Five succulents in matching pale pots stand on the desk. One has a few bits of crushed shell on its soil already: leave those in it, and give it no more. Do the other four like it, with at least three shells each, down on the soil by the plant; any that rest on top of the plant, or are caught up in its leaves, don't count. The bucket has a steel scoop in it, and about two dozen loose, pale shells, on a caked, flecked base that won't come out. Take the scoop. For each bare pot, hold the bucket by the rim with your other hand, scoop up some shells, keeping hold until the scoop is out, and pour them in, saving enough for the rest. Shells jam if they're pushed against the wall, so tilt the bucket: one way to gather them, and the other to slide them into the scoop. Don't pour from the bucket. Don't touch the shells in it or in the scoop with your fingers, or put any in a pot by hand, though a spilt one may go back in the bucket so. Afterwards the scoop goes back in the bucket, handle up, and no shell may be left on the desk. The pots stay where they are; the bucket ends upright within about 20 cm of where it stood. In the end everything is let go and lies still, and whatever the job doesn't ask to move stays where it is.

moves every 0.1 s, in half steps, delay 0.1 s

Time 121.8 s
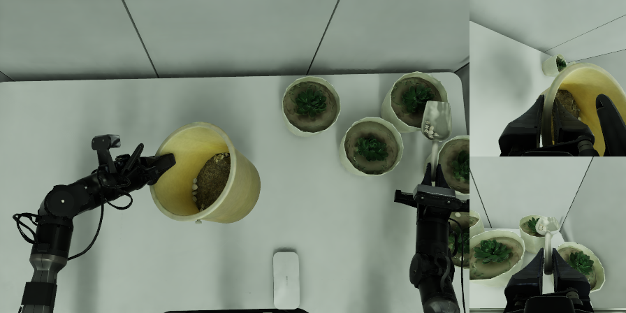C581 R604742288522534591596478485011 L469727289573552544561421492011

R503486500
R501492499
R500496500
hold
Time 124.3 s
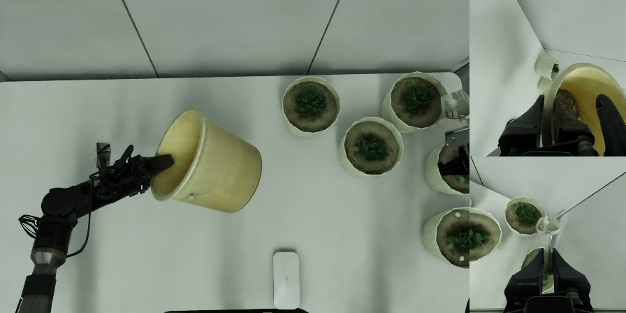C581 R617727301519576562587457525011 L468734289580539546525409533011

R506514503469496505490 L507502493494502489490
R506516500472496505490 L507502493497502491490
R507518499475492500490 L507500490499504493490
R507518499479486496490 L507500490499506496490
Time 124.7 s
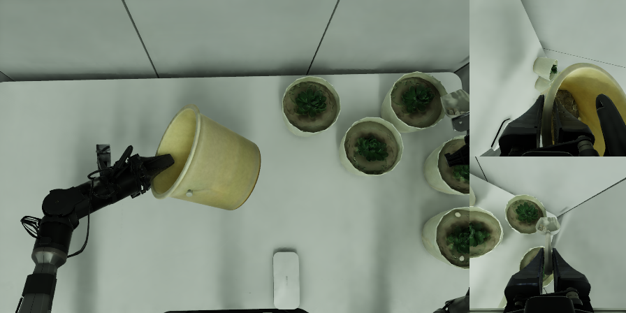C581 R618725304516583554587462532011 L468735289581536547520409537011

R509520497482478487490 L506498492500506497490
R509520494485474484490 L506496492500506497490
R509518497485470481490 L507496493
R510518499485470481490 L506496494
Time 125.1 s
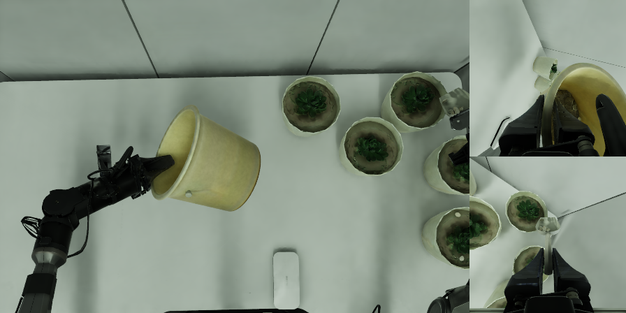C581 R619724306516584552579458544011 L468735289581536546519409537011

R509518497486468480490 L503498497
R509518497486470480490
R509518497486470480490
R507516499489470480490
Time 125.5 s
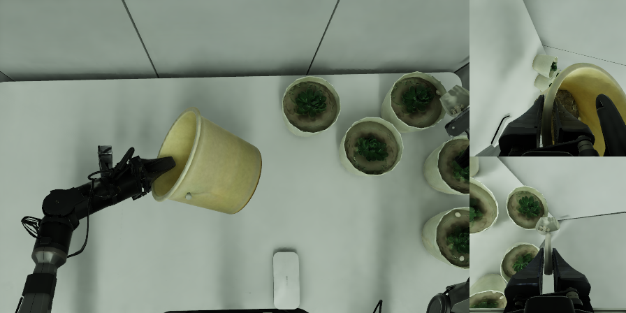C581 R619724307516583553564450559011 L469735288582535545519409537011

R507516499488470479490
R508514503488468479490
R508512506488468479490
R507512504488470479490
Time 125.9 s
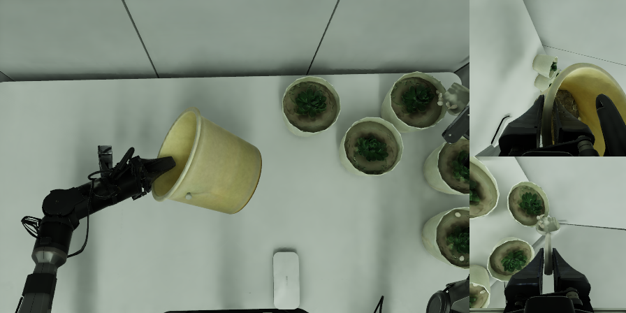C581 R620723309516582555545444570011 L469735288582535545519409537011

R504516501485470479490
R503518500485470479490
R500516497487474481490
R496514493489480486490
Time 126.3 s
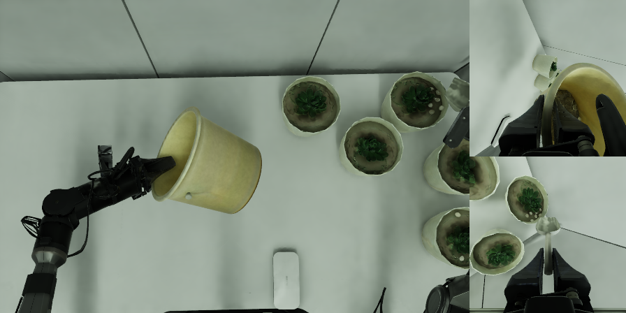C581 R621721311517581556525441577011 L469735288582535545519409537011

R493512479499500499490 L500500500503502506490
R490510467507520513490 L500500500504504510490
R489502460514532520490 L499502501505504514490
R488496459518538524490 L497504500505504517490
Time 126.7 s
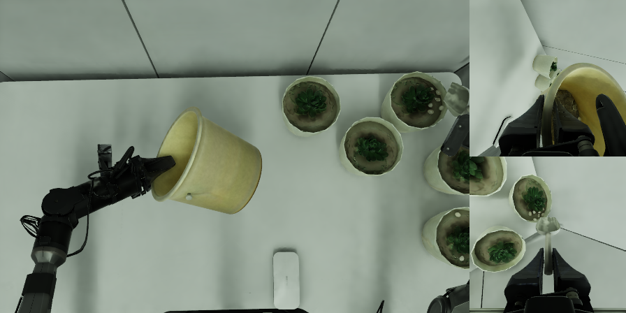C581 R620721308517580558524440576011 L469735289582536544522409535011

R485496459518538527490 L496504501505504520490
R484498457519538529490 L497502503507504521490
R484496457518538530490 L499500504510506524490
R482494459517536531490 L499498504512506527490
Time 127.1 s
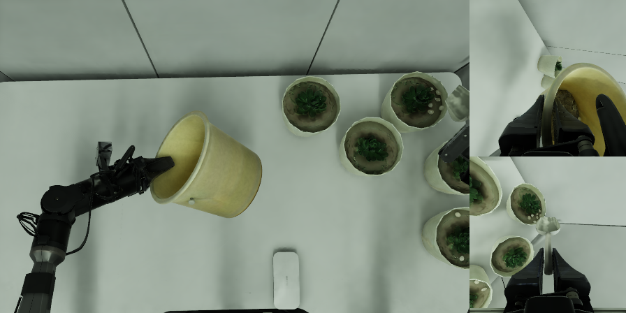C581 R618719301520575564547436560011 L468735288580543542532410530011

R465486456514534534490 L500498506515508533490
R448480450511530534490 L500498506518508536490
R454486461507522527490 L499496507517504528490
R447488465504514524490 L497494508515502524490
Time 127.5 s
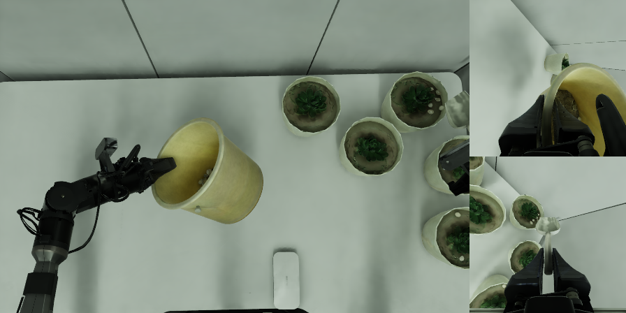C581 R613714294520571567567440543011 L469736288576552538549415520011

R437492464501510524490 L496490510517500523490
R426492458500508525490 L497488511520502523490
R441498465497506520490 L496488513517500517490
R441500463496504518490 L497488514518500519490
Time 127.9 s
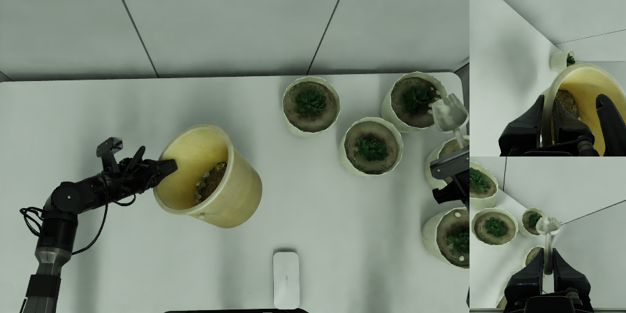C581 R604708290516569571576445536011 L469736287572558537558420512011

R434502458494504520490 L497488514520498520490
R423498452494502523490 L497486514521500521490
R442504461494502517490 L496486516518498516490
R444504460494502517490 L496486516518498516490
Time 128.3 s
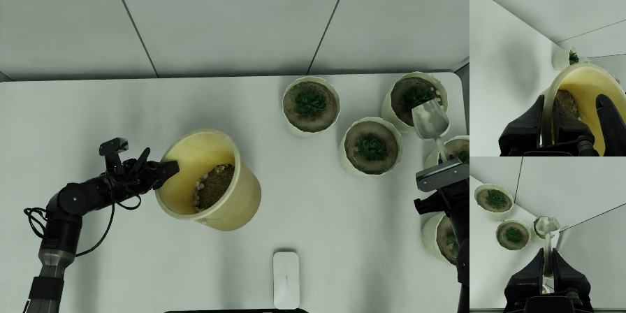C581 R593704285510568573581452534011 L470736286569562537565425505011

R437504455493500518490 L494486517521498519490
R427500451491500520490 L496484518524500519490
R444504460490500515490 L494484517521498516490
R445506458490498515490 L494484517521498516490
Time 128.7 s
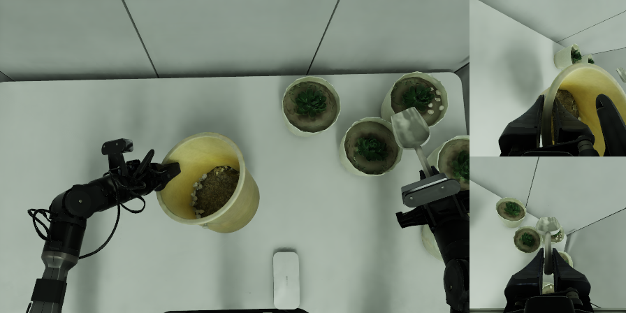C581 R583700279503567574585459534011 L470737286566565537571429499011

R438506454491498517490 L496484518522498517490
R430504448490496518490 L496484518525500520490
R447508460491498514490 L494484520522498514490
R448508458489496514490 L494484520524498516490
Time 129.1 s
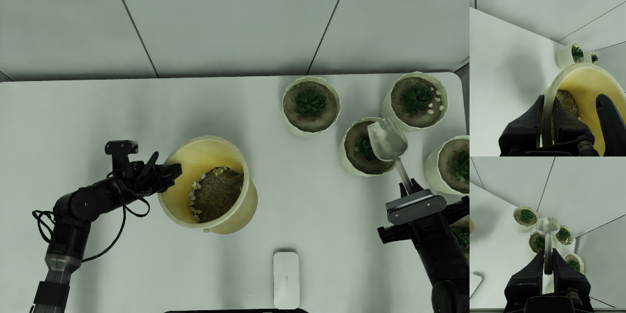C581 R572697273495567574587466536011 L471737286563568538575435491011

R438510454487494515490 L493484518525498517490
R428508447487492518490 L494486517527500519490
R447510457489496514490 L494488517522498514490
R445514461487494513490 L494490517522498517490
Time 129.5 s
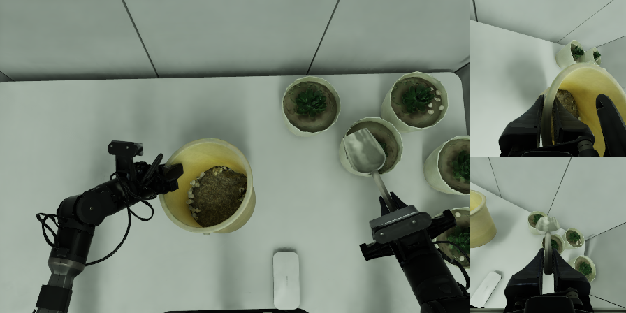C581 R563694267487566574588474539011 L472736286560569541579441484011

R434518461484492513490 L494490517524498519490
R421518457484488513490 L494488517528500520490
R444518465486492508490 L491488517524498516490
R447520468487490507490 L493486518524496516490
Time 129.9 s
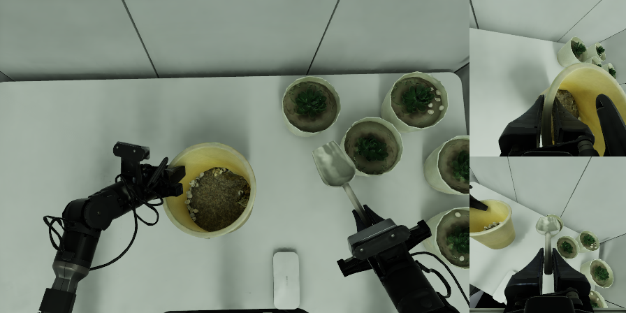C581 R551694262476567570587483546011 L473736285557570542582447477011

R438522468486488505490 L493484518524496516490
R425524464483484505490 L493484518525498517490
R444526471484488504490 L491484520522496514490
R445528472484488501490 L493484521524498516490
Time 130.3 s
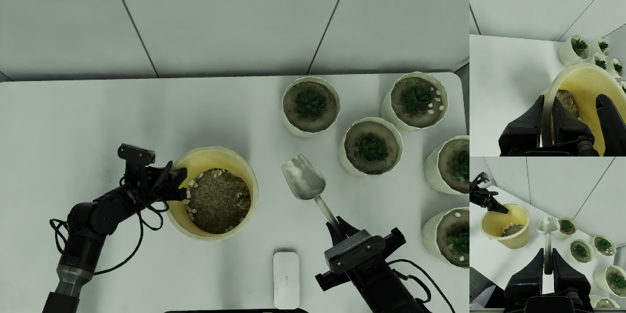C581 R540694257467567566584489553011 L474737284554572543584453472011

R434530470483486500490 L493484521525498517490
R423532464480482500490 L493482521525498517490
R442530472482488498490 L491482523524496513490
R445534472483488497490 L491480523524496513490
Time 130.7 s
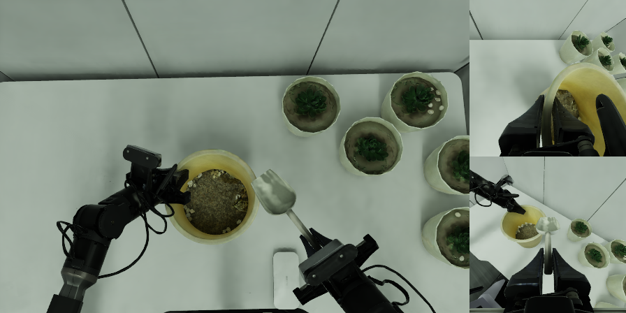C581 R529695252459569560579494561011 L475737283551574544586460468011

R438536468482486496490 L491480523525496514490
R425540461480484494490 L494478523527496516490
R445536470483488494490 L493478524524496513490
R456554492480494488490 L491476525523496509490
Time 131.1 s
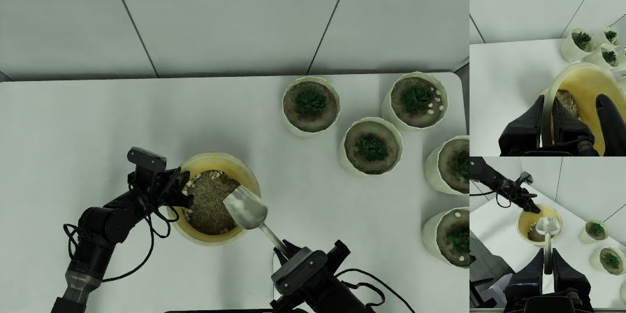C581 R518697247454572552573498568011 L475738283548575546587466465011

R462572515480498483490 L490476527521494507490
R464578521479498481490 L490474527523494506490
R466586525479498481490 L490474527521494504490
R470582527483500483490 L491474528521494504490
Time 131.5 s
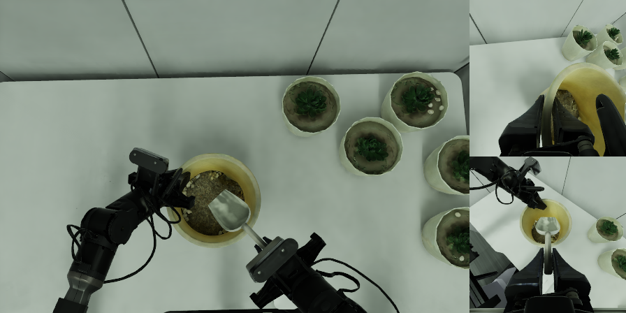C581 R512705249456578545572500570011 L475738283546576546588469464011

R471578525485500484490 L491476525520494503490
R481558518489500489490 L494482520516496502490
R483548517490500490490 L497488514511496500490
R484544515492500491490 L498494510
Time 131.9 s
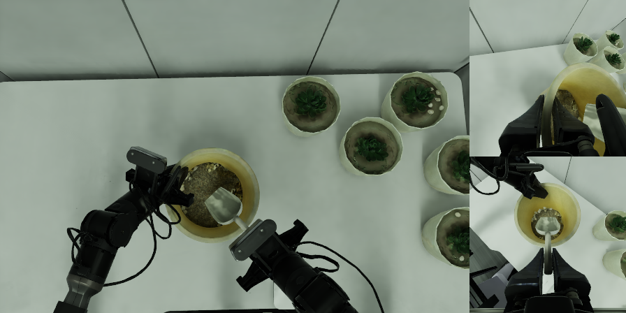C581 R508715253461583540571500570011 L474735285544573552589472463011

R486542514492500491490 L499496504
R487542513492500491490 L500498500
R490536510493500493490 L500500500
R491534508493500493490
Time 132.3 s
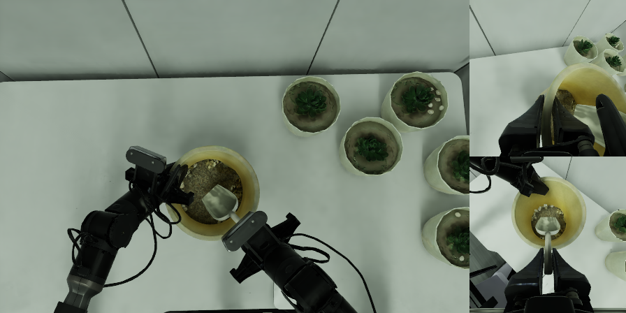C581 R506719255463585538571500570011 L474735286544572554589473463011

R493532507493500493490
R493532507493500493490
R493532507493500493490
R496528504494500494490
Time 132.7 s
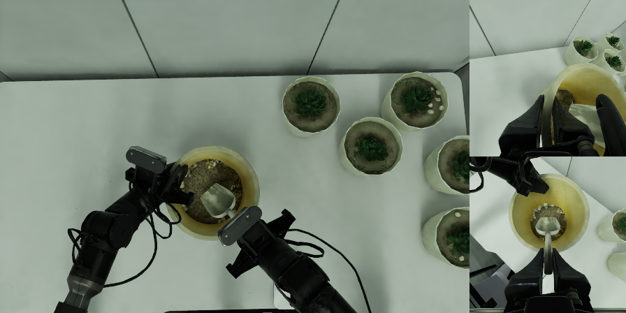C581 R504722256464586536571500570011 L474735286544572554589473463011

R497522500494500494490
R499518499496500496490
R499518499496500496490
R501518499496500496490
R501520499494500494490
R501518499496500496490
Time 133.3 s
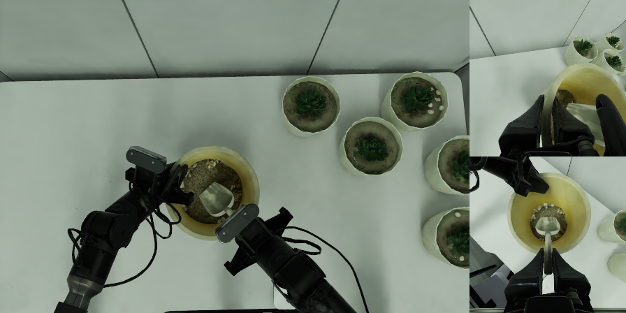C581 R504723257465586536571500570011 L474735286544572554589473463011

R501512496
R503506497
R503506497
R503506497
R503504497
R503504497
R503504497
R501504499
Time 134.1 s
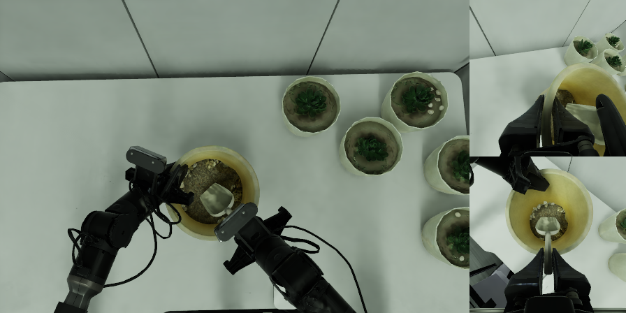C581 R503724257466587535571500570011 L474735286544572554589473463011

hold
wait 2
R491514511501494496490
R481528521503488492490
R481532524504486493490
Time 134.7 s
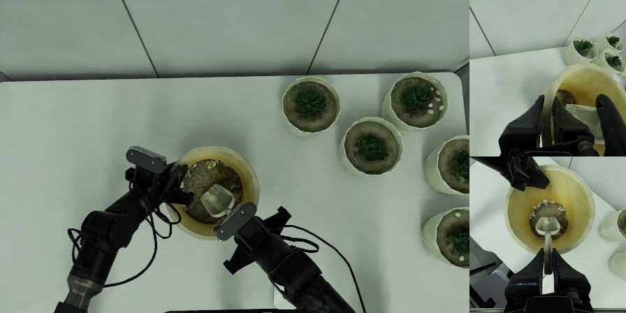C581 R503727257467588533571500571011 L474735286544572554589473463011

R481526524506488494490
R486514520508492500490
R486508517508494503490
R493512510510496507490 L504494496503500503490
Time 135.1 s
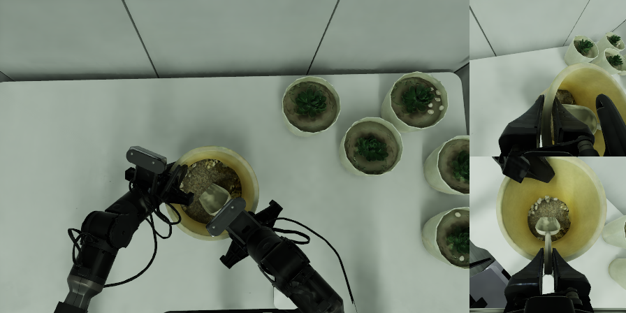C581 R501732259468589532566497575011 L474735286543572554589474463011

R499516504513498510490 L509490492507500507490
R504516499517500514490 L516484487513498510490
R507510496520500517490 L520472483517498512490
R509502497522500520490 L520460483520498514490
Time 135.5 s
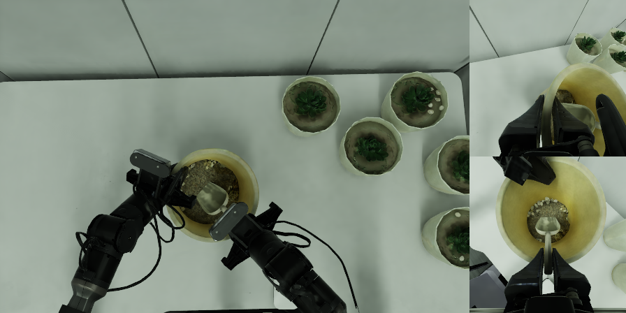C581 R501735259464586536566496575011 L474736285539572557590481462011

R507498499527500522490 L520452483522498514490
R506492500529502524490 L521442482525498517490
R504486501529502527490 L524432482529500519490
R503478503532500527490 L524422482531500520490
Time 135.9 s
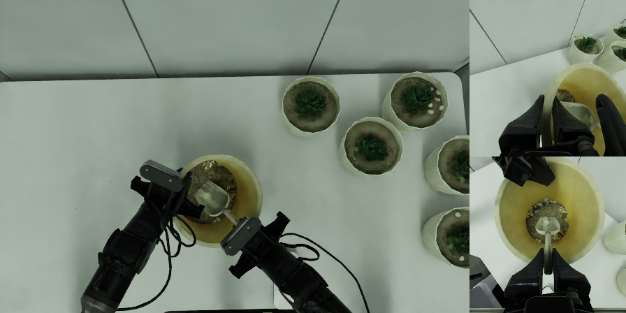C581 R503736256455576546566494575011 L477731282531570564592496460011

R501470504532500527490 L524416482532500522490
R499464507531502529490 L523412483532500522490
R496460510531502529490 L523406483532500522490
R494452511532500530490 L521400485534500520490
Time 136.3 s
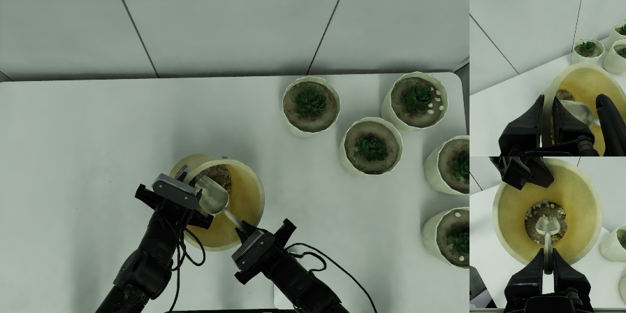C581 R504734256446562556567492574011 L479722279521565573591515461011

R494448511532500530490 L521398485535502522490
R493444513532500530490 L523396486535502522490
R491442514532500530490 L524396485537502523490
R489442514532500530490 L523398483537502523490
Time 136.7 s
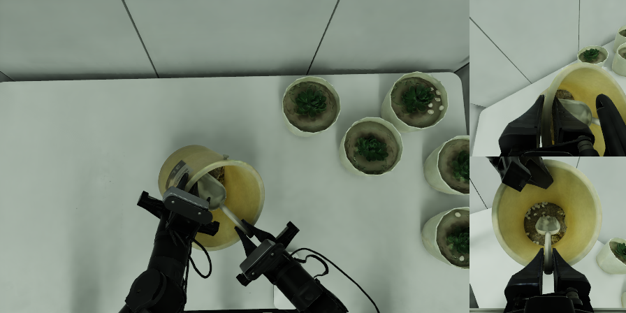C581 R503728257438545565569490572011 L480710277512556582588533465011

R489440514534500532490 L524400482537504523490
R488440517534502532490 L526404483537506523490
R490440518534502532490 L528408483536506526490
R488448520532502530490 L526416486535504527490
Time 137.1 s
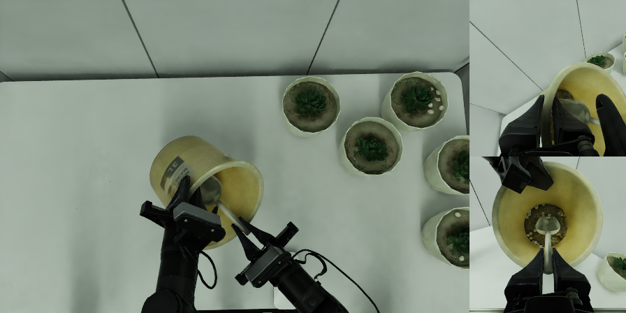C581 R502722258433525570570490571011 L482698275506544590583548471011

R487456518531500529490 L520424486535502530490
R488464517528500526490 L517438489532502527490
R491470514524502521490 L518450490528502526490
R498478510521502519490 L520462492524504521490
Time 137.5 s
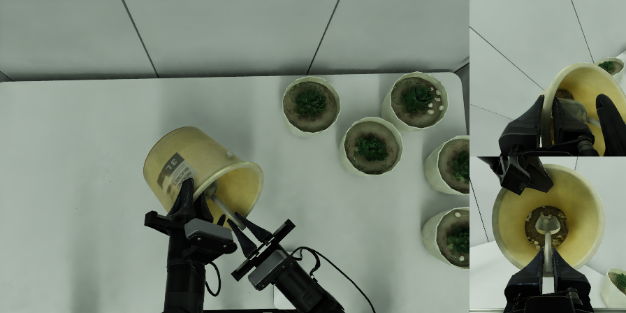C581 R499717260431505572572490569011 L484689274502532595577560478011

R503484506520502517490 L518470493520504520490
R511482497524502519490 L516474496517504517490
R519478487528502520490 L508474500513504516490
R526464486535504516490 L496456513513502516490
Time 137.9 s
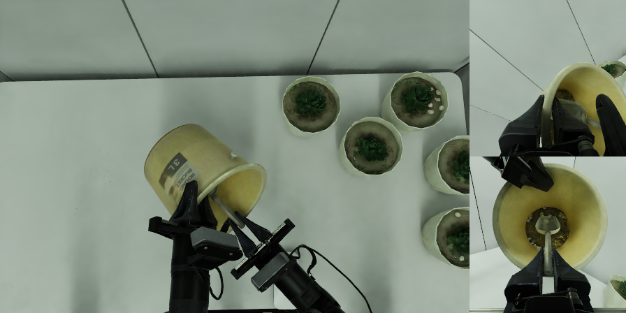C581 R500717260431493572573490568011 L486687272503528596576562480011

R530452490539508512490 L477434525513500519490
R525440500542510503490 L464420532514498520490
R521440507540514495490 L459420538512496521490
R518448510534514489490 L461432535512496521490
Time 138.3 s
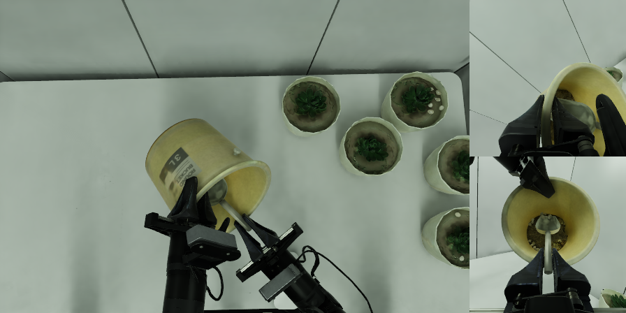C581 R503711259434478572575480563011 L485679274506527596577561478011

R515448513531514489490 L467442532510496521490
R521454504518510490490 L476468527505496517490
R526464495506508489490 L481490521501498513490
R531474483489504483490 L483520520493498504490
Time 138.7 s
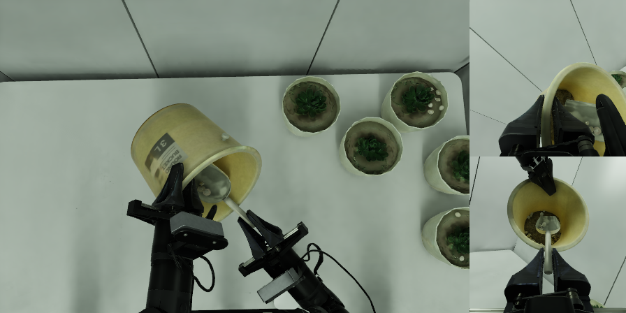C581 R505707260436475572576466556011 L482672278506526596577560479011

R534486475476502479490 L484542521486498500490
R534494472466502474490 L486554522482498496490
R533498474462502473490 L487560521480500494490
R527496476462500476490 L487562521482502493490
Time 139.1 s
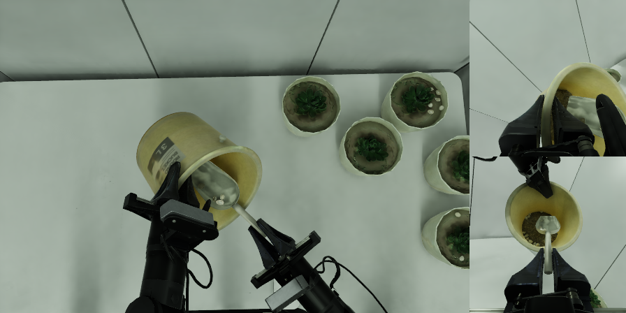C581 R510707256434495575571464560011 L480679279508538592583549473011

R526488478462502478490 L488564522482502490490
R521484482463502477490 L488560522483504488490
R519484485465502476490 L488554522485504487490
R514484486466500474490 L490556521485504487490
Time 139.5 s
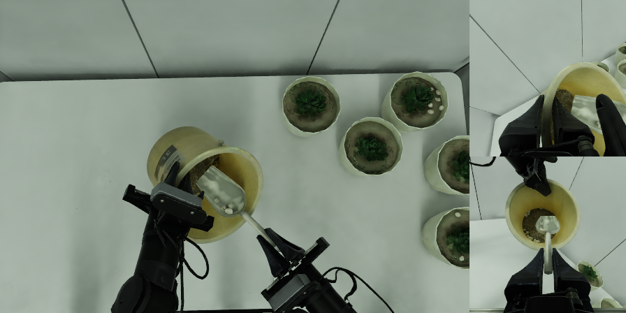C581 R514709253437525573566468568011 L479692280513551585588533467011

R513486487468500476490 L490560521483504486490
R516484485473500481490 L488568522480504483490
R517488483478502486490 L488576522478506480490
R513492490485502493490 L493558521485506487490
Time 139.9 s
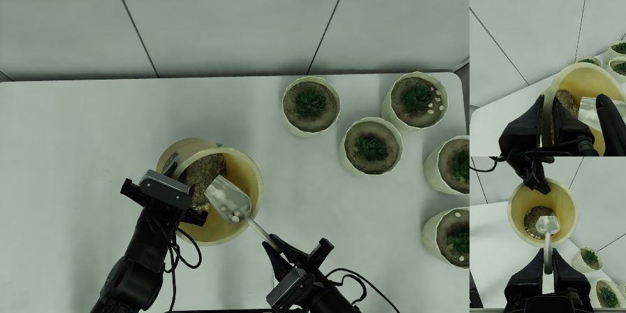C581 R516708250442547566562473574011 L477703281521560577592515463011

R524484482492506500490 L496564521486504489490
R536474474497508506490 L496572521486504486490
R537470472501508510490 L497566520489504486490
R540478486506510511490 L494558523482502481490
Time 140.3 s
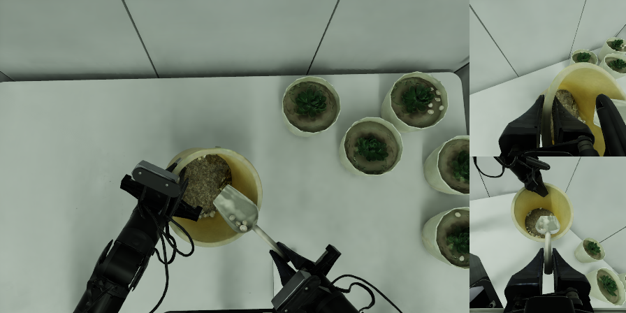C581 R520708246444553564563477574011 L475714282529567569592501461011

R542490503507514510490 L490548524478500477490
R545508529511520511490 L487532524478496474490
R545516549518524516490 L487522521479494476490
R542518557521524519490 L488516517480494480490
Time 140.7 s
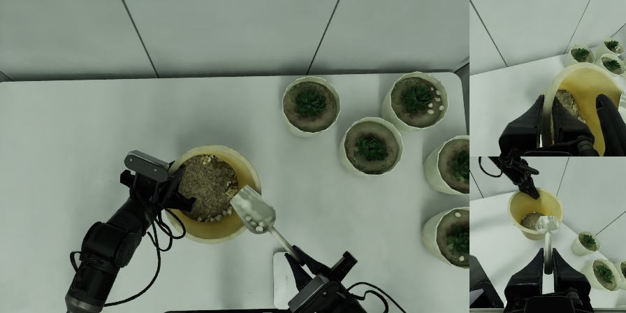C581 R527711246448552568569478569011 L474722285537571560592483464011

R545516560521524516490 L489514514480492480490
R550522563520524512490 L490514510480490477490
R550530566514524509490 L491512508480490477490
R535524547510518504490 L494506508486492483490
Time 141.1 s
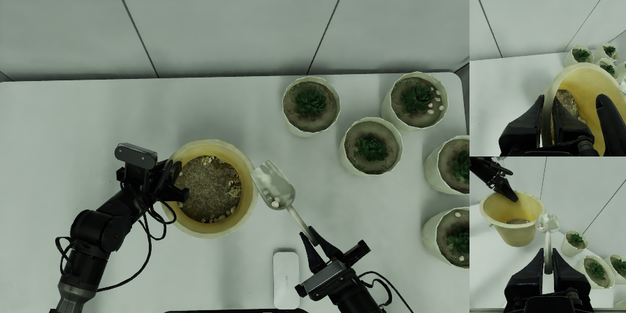C581 R534715255455541579579478557011 L472725286542572555591469471011

R536524549506518503490 L496508507485492479490
R540518556508518503490 L494518508479490476490
R539512557510518504490 L493524507476490476490
R542514560508518503490 L494528506473490476490
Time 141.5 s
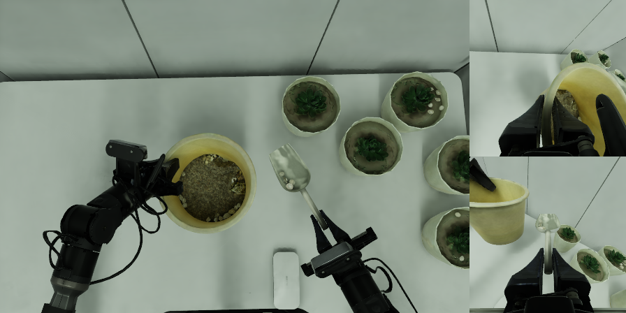C581 R540723263463541583585478548011 L471725287547571552588458478011

R546518564508520503490 L494528503473490473490
R545518560507518501490 L496526501473490473490
R545518563507516501490 L499526501472490471490
R545518563504516501490 L499528499471492470490
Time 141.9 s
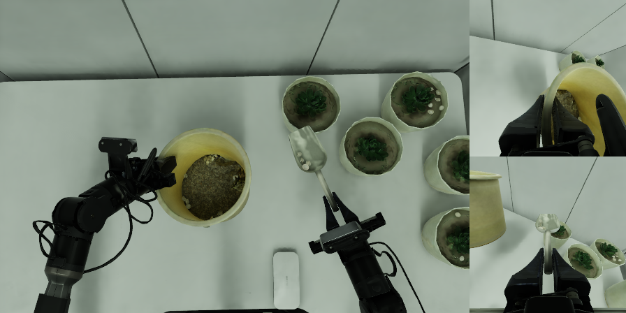C581 R548729272473542587589478539011 L469728289553570548583446488011

R542514560504516501490 L500526497471492473490
R528496546507510501490 L503520494476496479490
R524488541510508502490 L506516494479496481490
R524486541510508502490 L507516493480498480490
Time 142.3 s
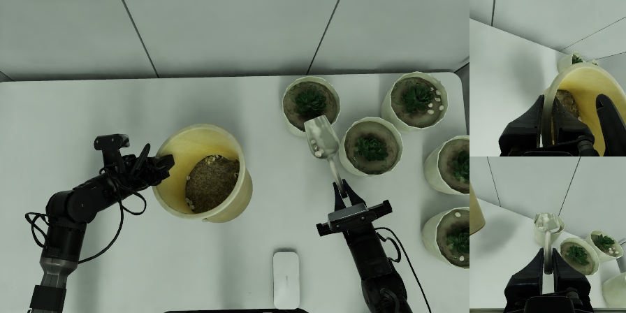C581 R554736278479545587592479533011 L468731289558569544577437497011

R522488540507508501490 L507516493480498480490
R519488537507506501490 L509516492480498483490
R517486531507506501490 L507516490482500484490
R514484528507504501490 L509516489483500486490
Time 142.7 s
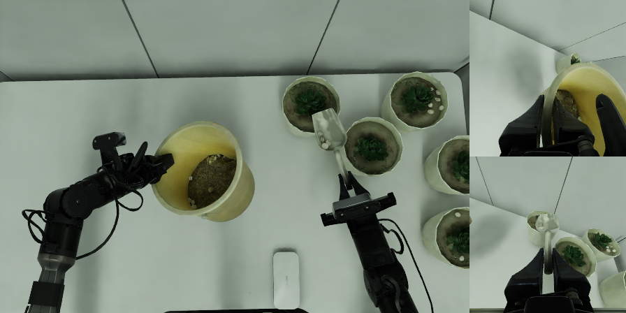C581 R557738283483547587593479530011 L467731290561567543573432502011

R512482527508504500490 L509516489483500486490
R511482526508504500490 L509516489483500486490
R511484526508504500490 L507518487482500487490
R512482524510504502490 L507518487482502487490
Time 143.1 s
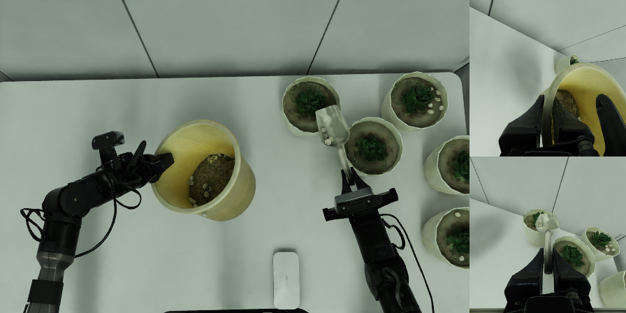C581 R558739285485548587593478529011 L467732290562566543571430504011

R508478520510504502490 L509518486483502488490
R505476517510502502490 L510514487485502490490
R504474516510502502490 L510510487487502490490
R503474514510502502490 L510510487487502490490
